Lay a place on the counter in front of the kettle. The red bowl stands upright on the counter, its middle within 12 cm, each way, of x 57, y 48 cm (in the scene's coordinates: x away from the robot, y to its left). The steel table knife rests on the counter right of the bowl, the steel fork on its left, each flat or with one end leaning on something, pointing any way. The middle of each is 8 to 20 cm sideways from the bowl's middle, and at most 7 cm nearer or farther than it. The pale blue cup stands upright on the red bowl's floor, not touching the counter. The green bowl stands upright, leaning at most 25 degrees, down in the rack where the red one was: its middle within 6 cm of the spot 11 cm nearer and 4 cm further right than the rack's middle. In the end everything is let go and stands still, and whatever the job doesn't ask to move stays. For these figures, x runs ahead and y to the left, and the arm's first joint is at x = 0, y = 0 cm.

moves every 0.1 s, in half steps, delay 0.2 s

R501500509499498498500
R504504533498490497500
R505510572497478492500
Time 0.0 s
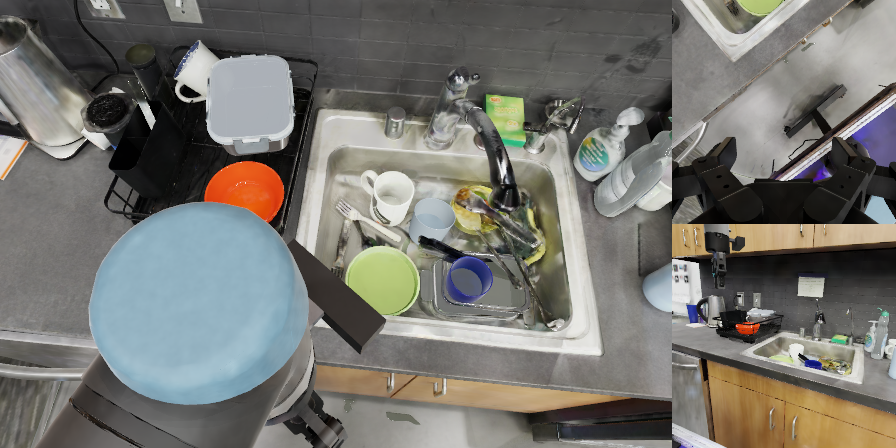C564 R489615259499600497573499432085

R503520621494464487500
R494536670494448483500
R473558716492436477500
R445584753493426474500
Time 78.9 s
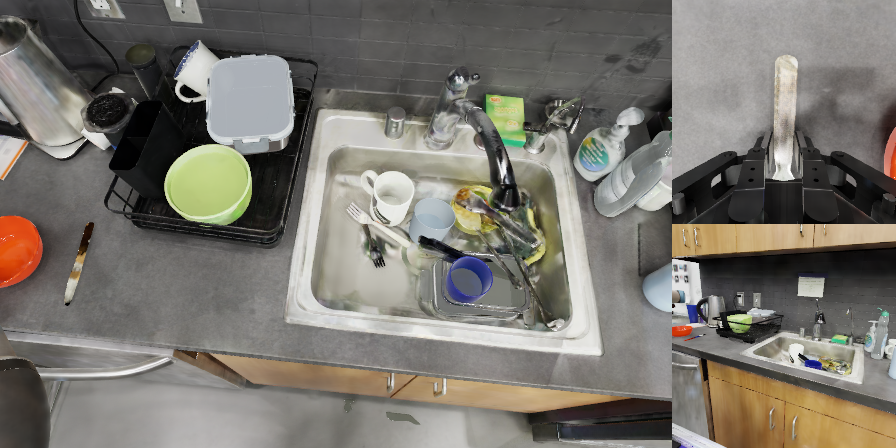C564 R315686330498597524600503495028

R530406495
R556380491501498502500
R589368487501496502500
R616366481502494503500
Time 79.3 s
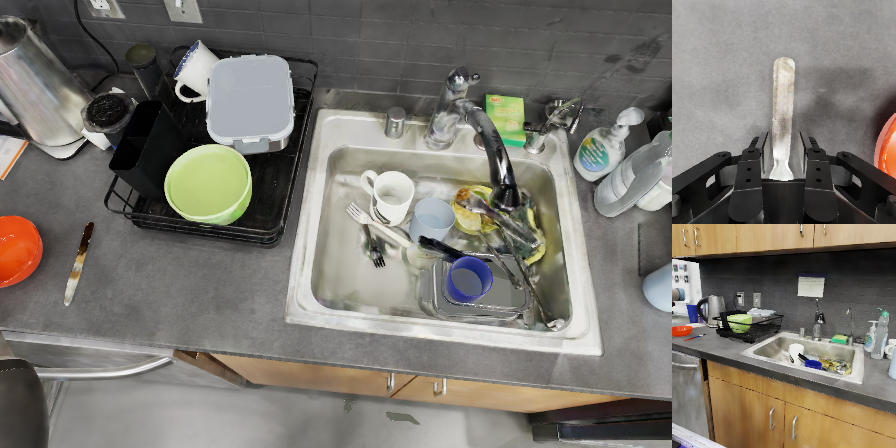C564 R318678330499597524600503495027

R596396484
R607398482
R615398479501496502500
R628390478501494502500
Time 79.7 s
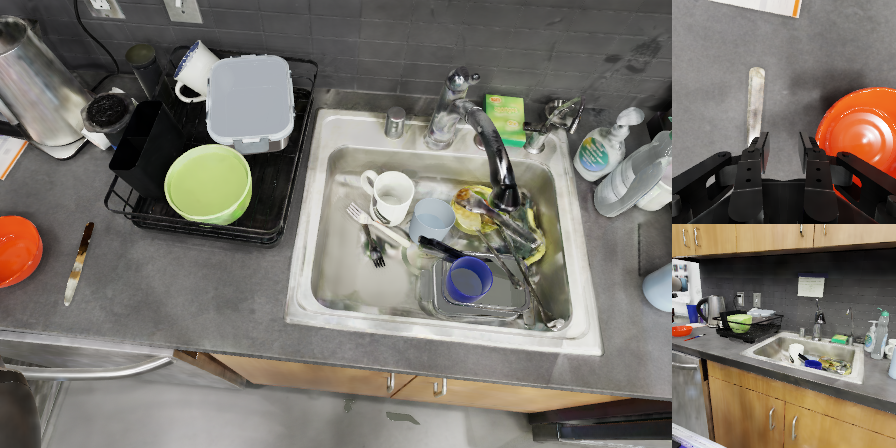C564 R330665328497597524600503498027

R639382476503494501500
R609406481
R611404482503496501500
R615400479501494502500
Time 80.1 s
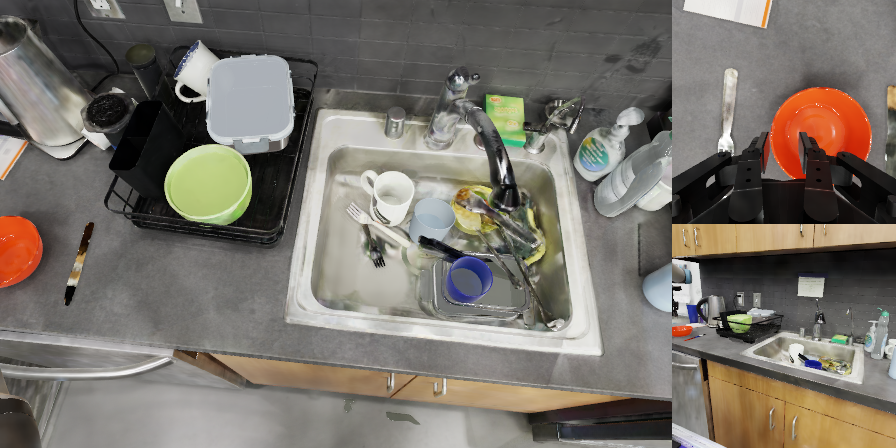C564 R343655325497597524600503500027

R628390478501494502500
R639382476501494502500
R610406480
R612406479503496501500
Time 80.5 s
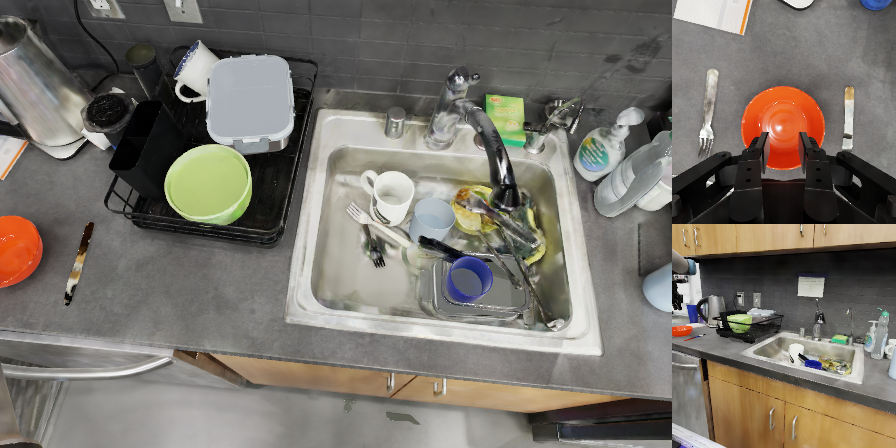C564 R357644323496597524600504502027

R616402478503496501500
R629394475503494501500
R639386473501494502500
R609408478
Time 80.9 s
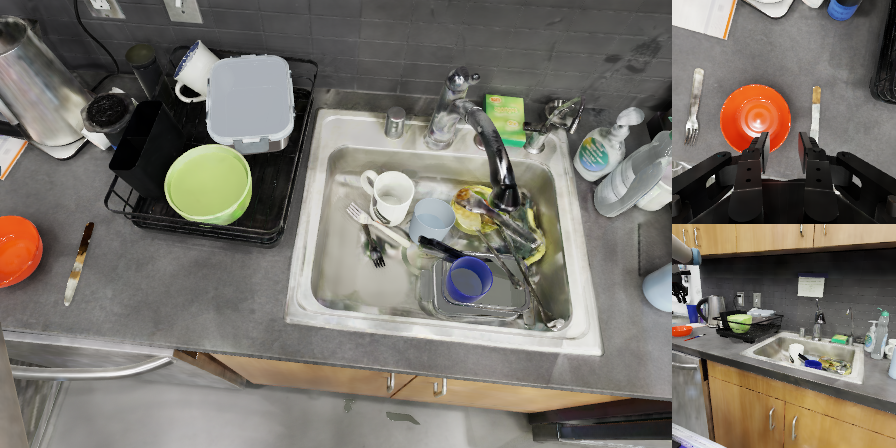C564 R371633321495597525600504504027

R614406478501496502500
R617404476501496502500
R629394475501494502500
R639386473501494502500
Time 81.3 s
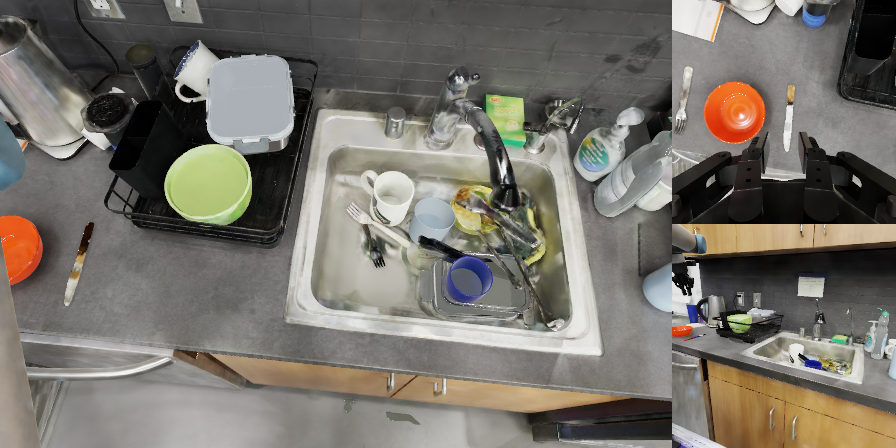C564 R387620318494597525600504507027

R609410478
R613408476503494501500
R617404476
R628394474503494501500
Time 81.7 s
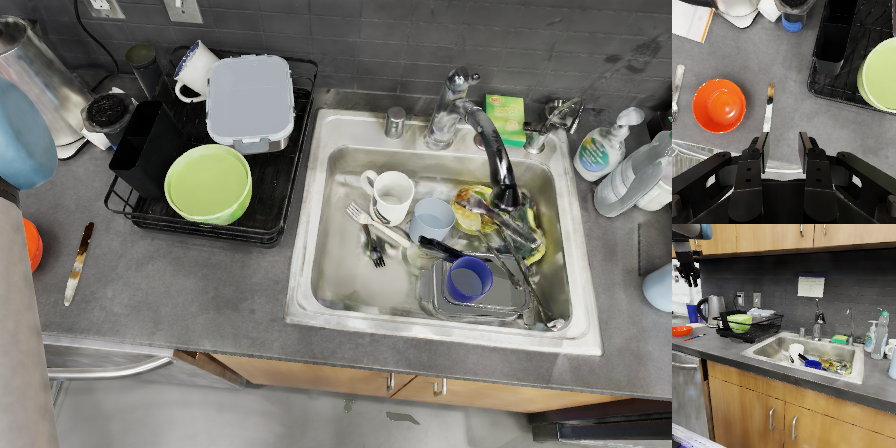C564 R400610315493597525599505509027

R638386472503494501500
R609408478
R611406477
R615402477501496502500
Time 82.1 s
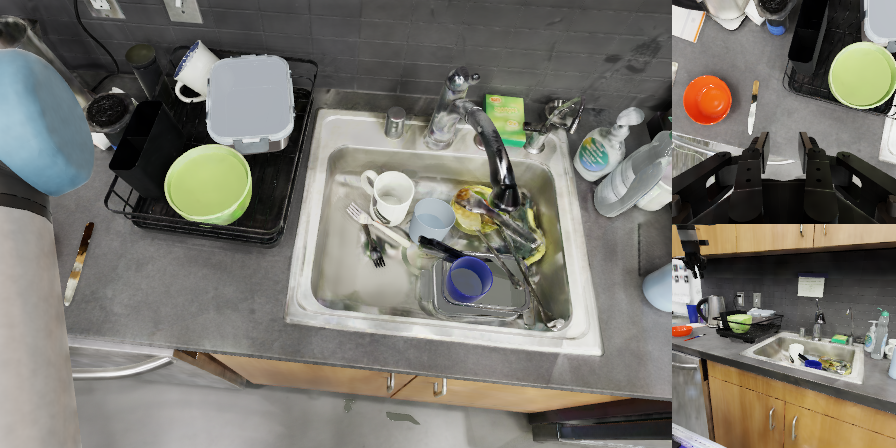C564 R415598313493596525599505512027

R628392474501494502500
R638382472501494502500
R608406476
R613404476503496501500
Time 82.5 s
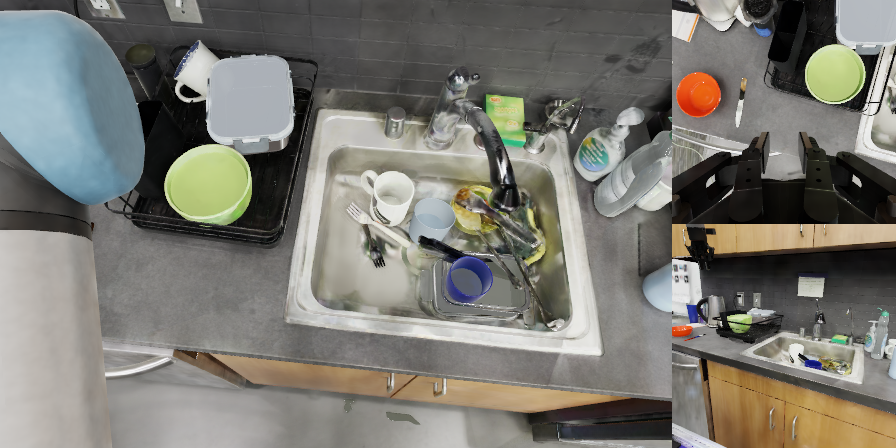C564 R431586310491596525599505514027

R616400474503496501500
R591420480
R566438484
R537460488
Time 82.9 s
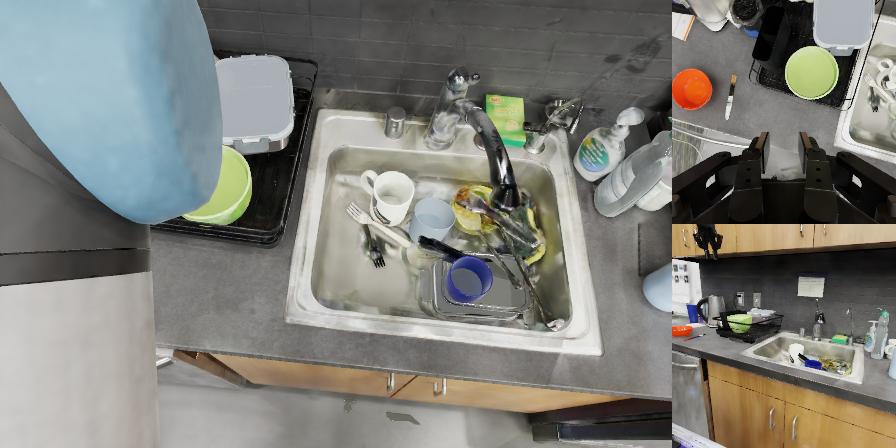C564 R444576308491596525599505516027

R519476493
R510484494
R504488495
R502490496
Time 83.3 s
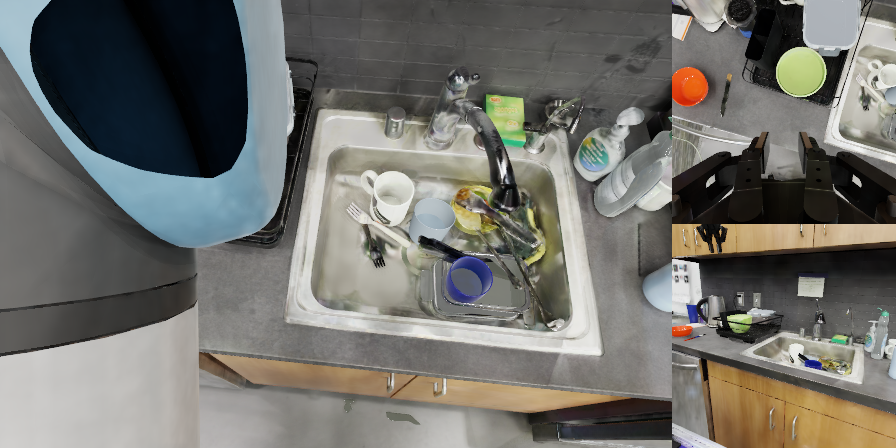C564 R448573307491596525599505516027

R501492497
R499496498
hold
hold
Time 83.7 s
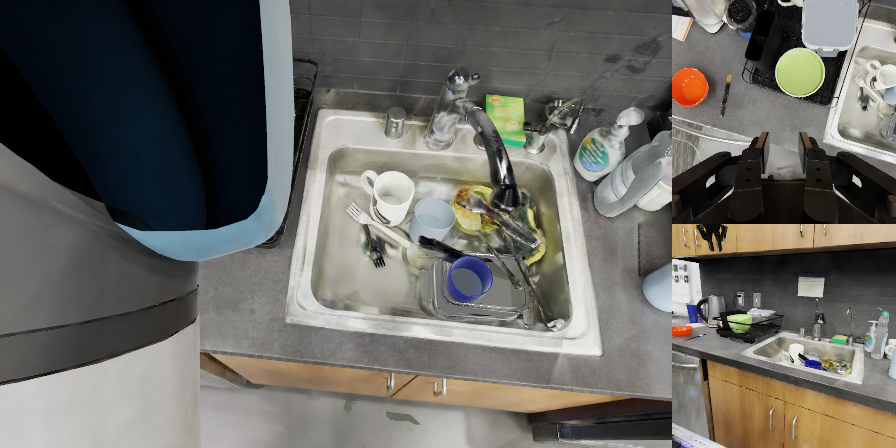C564 R448572306491596526599505516027

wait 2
R502510511
R514532536
R531568575
R554616619
R581666657
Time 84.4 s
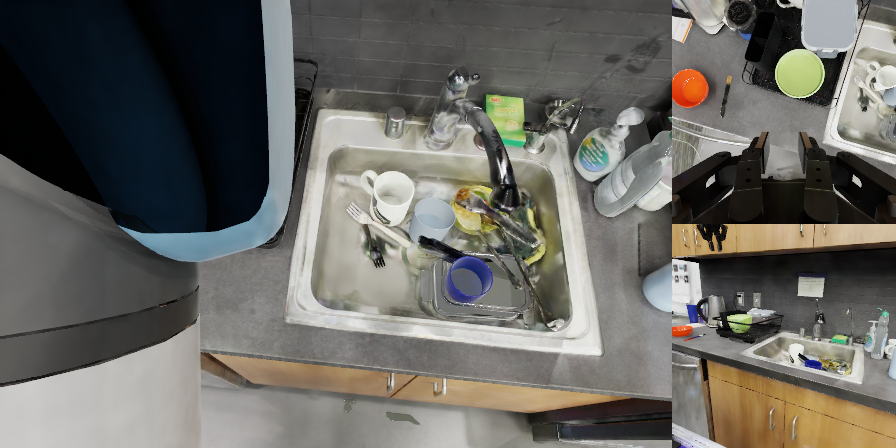C564 R449573308491596527599505516027

R570644633
R592684650
R618724660
R600690628
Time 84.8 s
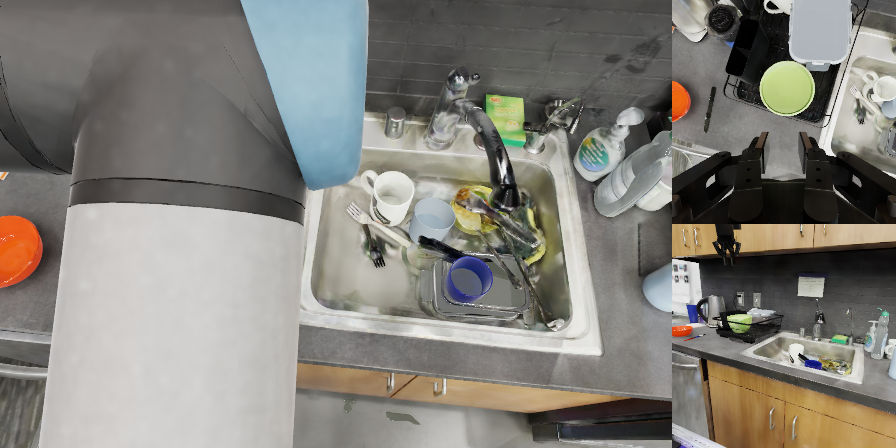C564 R458592327491596527599505516027

R626734636
R596680595
R622728600
R597680571
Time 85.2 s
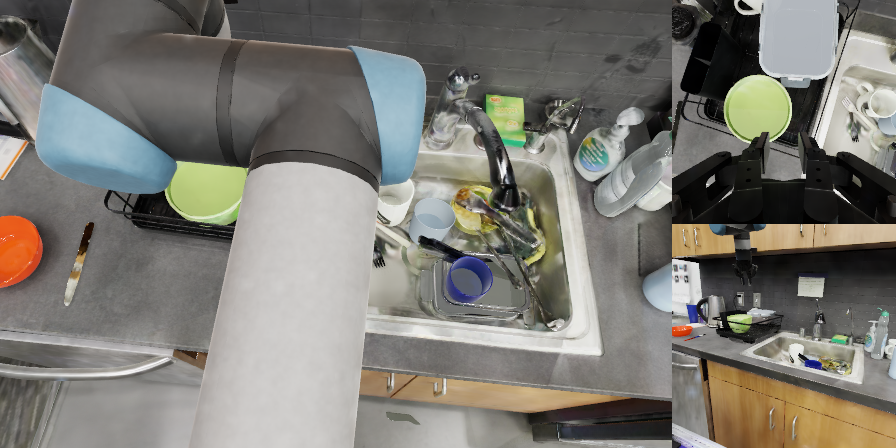C564 R471616343491596527599505516027

R624732573
R599684551
R624734547
R597682531
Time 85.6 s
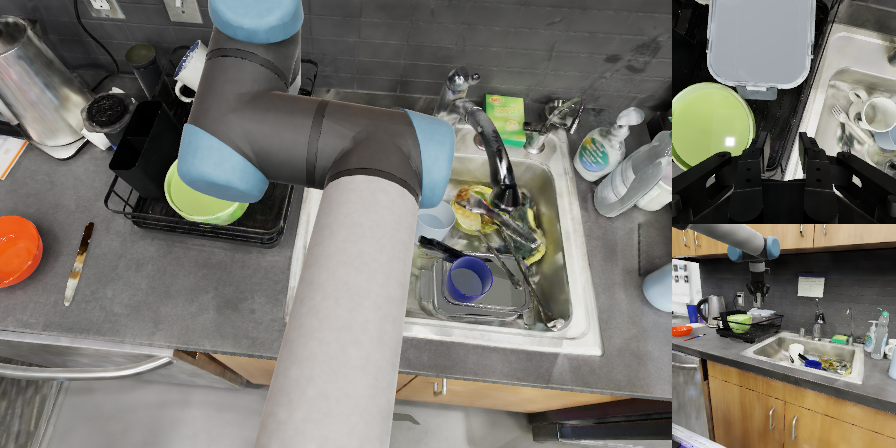C564 R483637351491596527599505516027

R620730521
R592678511
R610718499
R619744482
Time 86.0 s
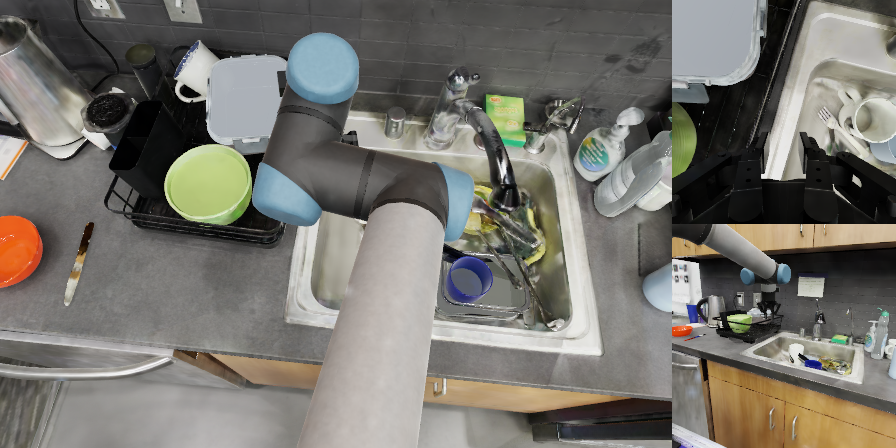C564 R497663356491596527599505516027

R596702480
R601714465
R593706453
R588700444
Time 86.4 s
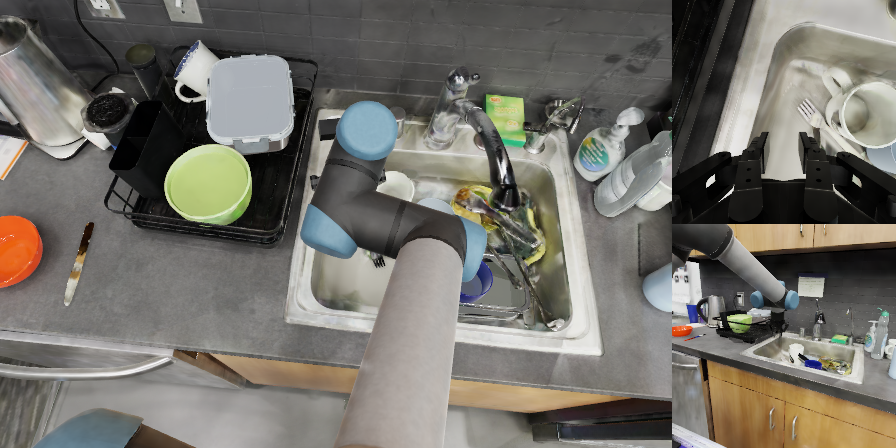C564 R508685354491596527599505516027

R575678443
R554638451
R534594464
R520558476
